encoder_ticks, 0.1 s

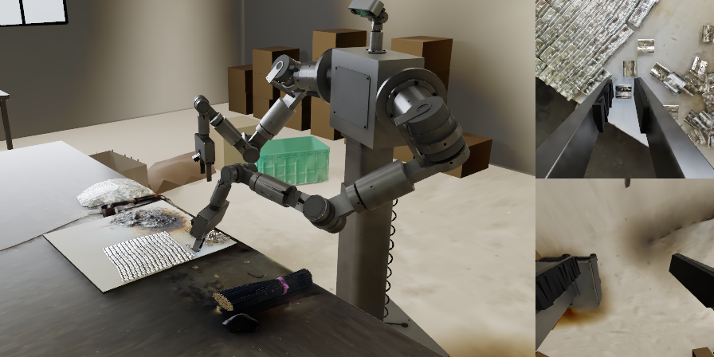R joints 120 -59 -70 -101 11 139 -8, 414 -540 70, -1 -1 -100, 2 -100 1, 96. L joints 36 98 -32 -48 -27 74 -24, 584 10 18, 32 -26 -91, -64 -77 -1, 21. Camera 944 1675 877, -32 -88 -34, -94 34 0
3413,1374,1246,894,2172,3627,1952,96,2452,3168,1678,1507,1746,2887,1778,21

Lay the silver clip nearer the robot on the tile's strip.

3413,1374,1246,894,2172,3627,1952,96,2458,3158,1672,1465,1751,2918,1767,20
